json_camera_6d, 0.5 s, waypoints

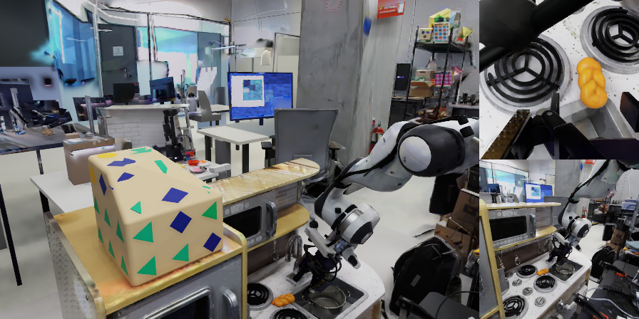R 200 421 1078, -66 75 10, -28 -36 89, 66. Camera 777, 0 -96 -28
{"arm": {"position": [0.200, 0.421, 1.078], "rotation": [-0.702, -0.559, -0.440, -0.276, -0.356, 0.893], "gripper": 0.066}}

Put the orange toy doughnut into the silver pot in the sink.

{"arm": {"position": [0.189, 0.451, 1.095], "rotation": [-0.701, -0.559, -0.442, -0.277, -0.358, 0.892], "gripper": 0.066}}
